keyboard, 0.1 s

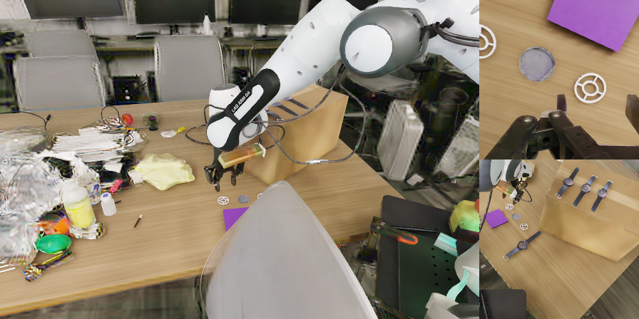R -30 631 786, -1 100 -2, -84 -2 -55, 54. Camera 700, 2 55 83, 100 -3 0

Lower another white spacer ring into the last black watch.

> f7
